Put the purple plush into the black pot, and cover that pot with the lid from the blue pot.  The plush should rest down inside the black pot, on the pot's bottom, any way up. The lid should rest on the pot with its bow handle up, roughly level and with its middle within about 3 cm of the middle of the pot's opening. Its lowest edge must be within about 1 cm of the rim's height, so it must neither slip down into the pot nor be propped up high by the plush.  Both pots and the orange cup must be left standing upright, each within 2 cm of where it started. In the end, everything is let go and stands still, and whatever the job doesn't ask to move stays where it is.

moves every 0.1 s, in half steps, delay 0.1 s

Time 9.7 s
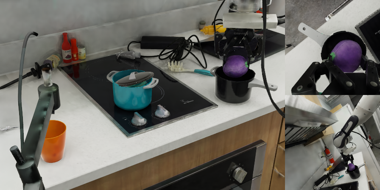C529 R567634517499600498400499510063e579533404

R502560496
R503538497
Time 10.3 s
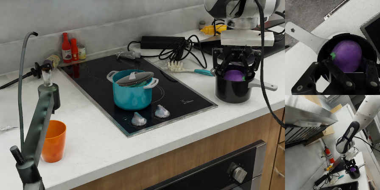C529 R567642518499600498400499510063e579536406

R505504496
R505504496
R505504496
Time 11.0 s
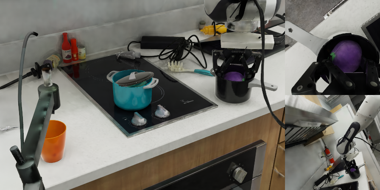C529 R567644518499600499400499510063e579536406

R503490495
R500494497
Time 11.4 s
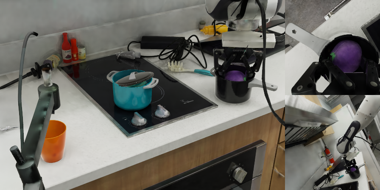C529 R568642517499600499400499510062e579534405

hold
hold
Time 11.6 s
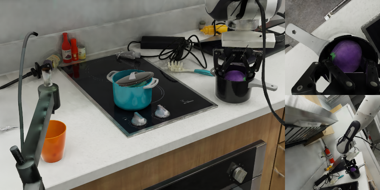C529 R568642517499600499400500509062e579534405

hold
hold
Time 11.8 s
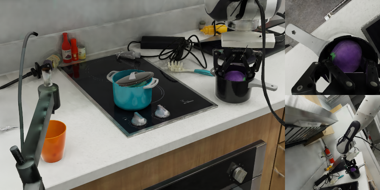C529 R568642517500600499400500510062e579534405

R501502502502500499514
R500500503502500499512
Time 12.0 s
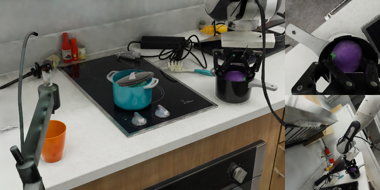C529 R568642517500600500400500510066e579534405

R500500503500500500512
R498500501500500500505
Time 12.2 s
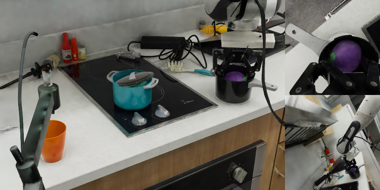C529 R568642517500600500400500510074e579534405

R500486500
R500472500
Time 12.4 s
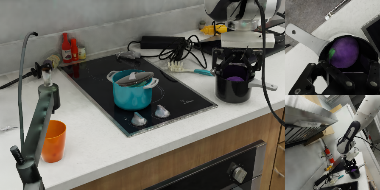C529 R568642517500600500400500510074e579534405

R502442499
R502416496
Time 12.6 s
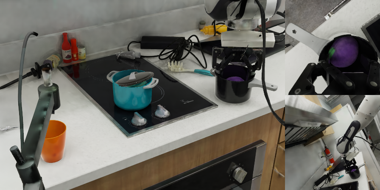C529 R568639518500600501400500510074e579533404

R495392491
R488380486
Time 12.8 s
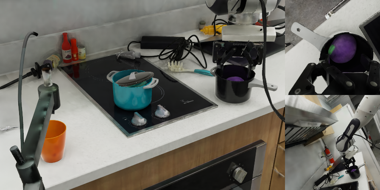C529 R568631517500600501400500510074e579530402

R456398482497500497500
R424422478498498494500
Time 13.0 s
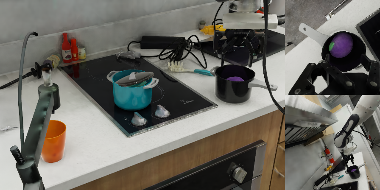C529 R565623517501600502400501510074e578527399

R381456475499496490476
R352480471500496484476
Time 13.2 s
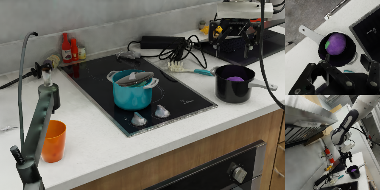C529 R556619515503600503400503509065e574526398

R339492469500496484480
R337496468500496482490
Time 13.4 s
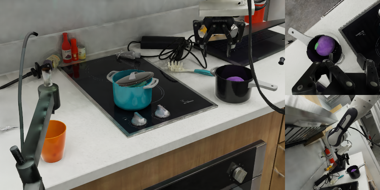C529 R545619513507600503400506508051e570526397

R342494472501496483500
R346494479501496483500
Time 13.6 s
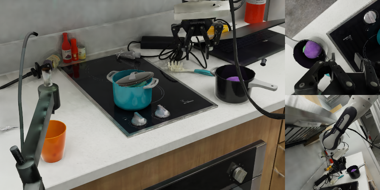C529 R529618508512599505401512506050e563526395

R348496488501498483500
R349498492501498483500
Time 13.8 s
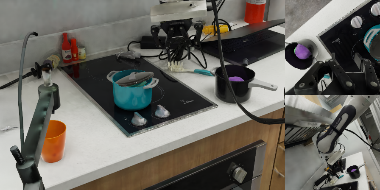C529 R517617505516599506401516505050e557528395

R361502497501498483500
R374504502501498486500
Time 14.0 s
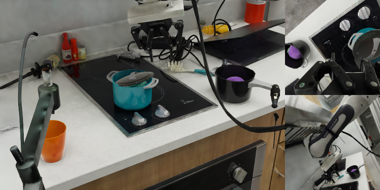C529 R505617503520598507402520504050e551532396

R397506509501500489500
R415508512499500490500
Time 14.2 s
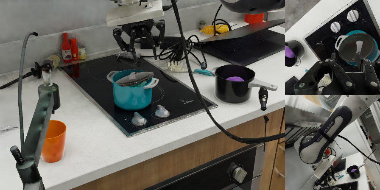C529 R498616502522597508402522504050e548536396

R444508514499500493500
R460508515
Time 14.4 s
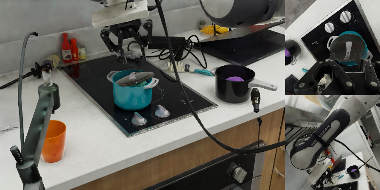C529 R493616502524597508403524503050e544541397

R482508516
R493506514
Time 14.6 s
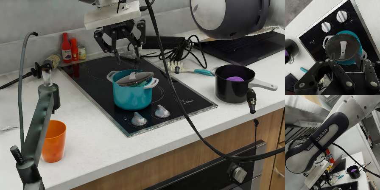C529 R490617503525597508403525503050e542544398

R501506510
R501504507
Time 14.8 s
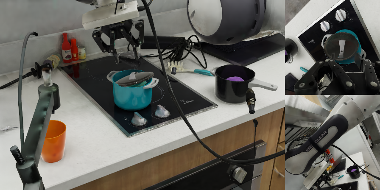C529 R490617504525596509403525504050e541545398

R501504504
R503506503
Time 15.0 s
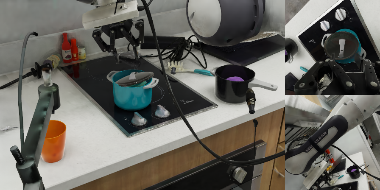C529 R491617503525596508403525504050e541546399

R498506504
R498502504
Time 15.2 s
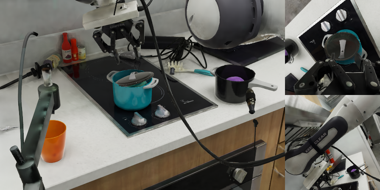C529 R491618504526596507403526504050e541548399

R498498504
R498496501
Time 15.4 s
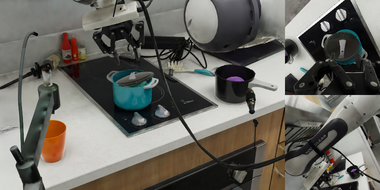C529 R490618504526596507403526504050e541549400

R500494500
hold
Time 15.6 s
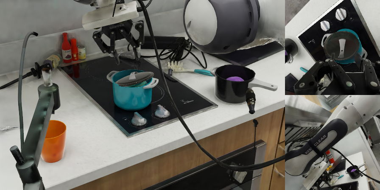C529 R490618504526596508403525504050e540549400

hold
hold
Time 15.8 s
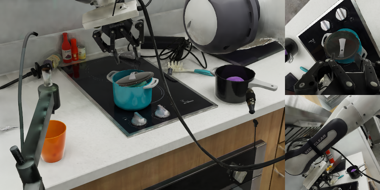C529 R490617504526596508403525504050e540549400

hold
hold
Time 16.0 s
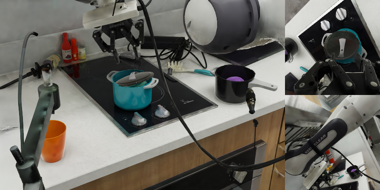C529 R490617504525596507403525503050e541549400

hold
R499502496
R499502496
R499502496
R499502496
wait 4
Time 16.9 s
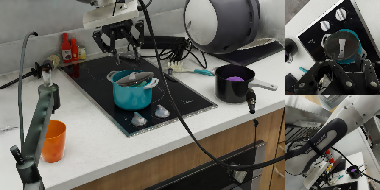C529 R490618504525596507403525503050e541549400

hold
hold
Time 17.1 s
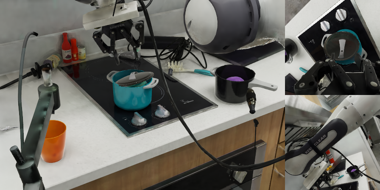C529 R490618504525596507403525503050e541549400

hold
R504506502502502499480
R507518502502504499480
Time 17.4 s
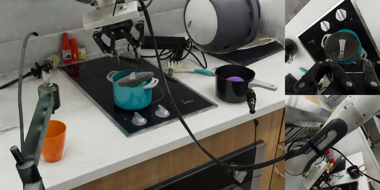C529 R491618504525596507403525503047e541549400

R510530505503506497484
R512540508504508499494
